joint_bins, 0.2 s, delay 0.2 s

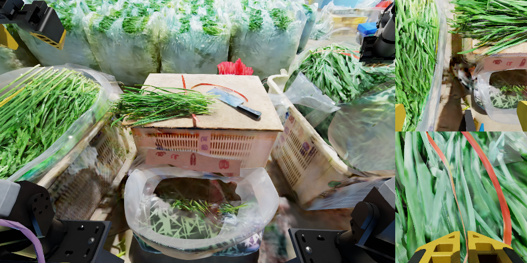R joints -22 110 99 -37 14 -3, 462 -536 208, 49 -47 -73, -48 -85 23, 2. L joints 13 78 97 -83 7 12, 279 346 306, 45 -2 -89, -1 -100 2, 93. Camera -73 -1 404, 72 2 -69, 4 -100 0

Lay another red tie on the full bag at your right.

128 128 128 128 129 127 1 128 128 128 128 128 128 255
